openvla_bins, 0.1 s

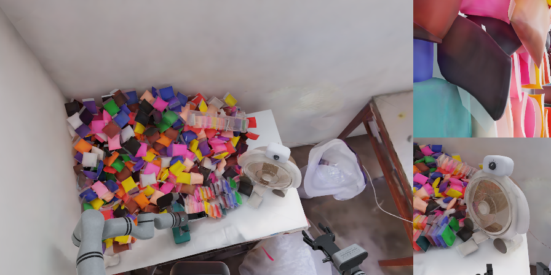R 384 337 1061, -32 -43 84, 92 -34 18, 64. L -4 335 1269, 65 11 75, 72 -41 -56, 0. Camera 1300, 1 -45 -89

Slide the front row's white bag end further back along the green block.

128 128 128 128 128 128 255 128 129 128 128 128 128 0
